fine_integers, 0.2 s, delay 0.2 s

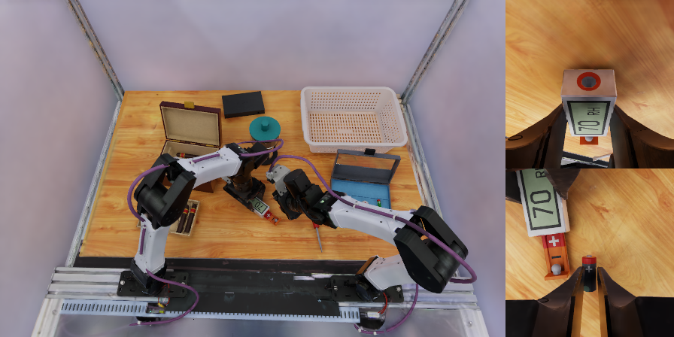R 234 -75 57, 46 45 -77, 70 -71 0, 13. L 260 20 21, 0 -6 -100, 78 -62 4, 40. Camera -167 0 976, 50 3 -86, 2 -100 -2
23356,-7495,5653,-25281,-10384,-9212,1287,25982,1954,2143,27796,13419,-492,3985

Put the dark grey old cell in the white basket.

27330,-10870,8394,-26221,-8525,-9719,0,25333,3267,645,28546,13804,-495,0
